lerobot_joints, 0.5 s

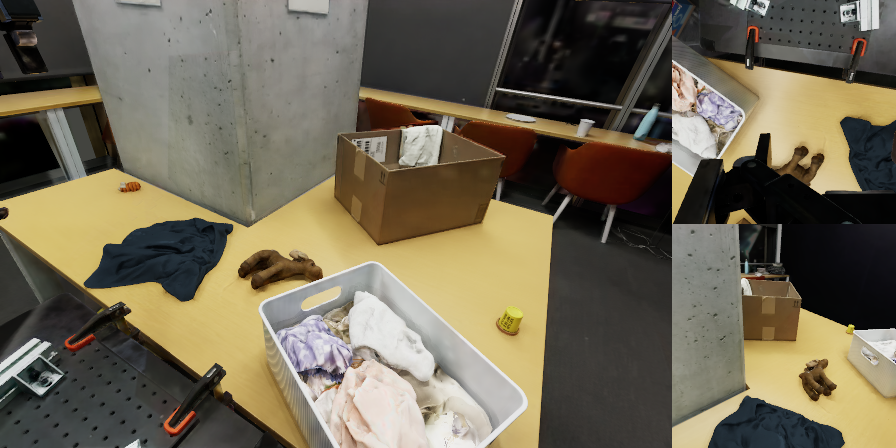R joints 4 -42 14 -136 -2 95 5, 319 89 540, 3 -19 -98, -17 97 -19, 88. Camera 173 -428 619, 74 42 -53, 53 -84 7
{"j1.pos": 4.5, "j2.pos": -41.7, "j3.pos": 14.2, "j4.pos": -136.2, "j5.pos": -1.9, "j6.pos": 94.6, "j7.pos": 5.5, "grip.pos": 99}

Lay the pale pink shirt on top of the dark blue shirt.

{"j1.pos": 2.6, "j2.pos": -41.4, "j3.pos": 9.8, "j4.pos": -142.0, "j5.pos": -4.0, "j6.pos": 100.9, "j7.pos": 2.8, "grip.pos": 45}
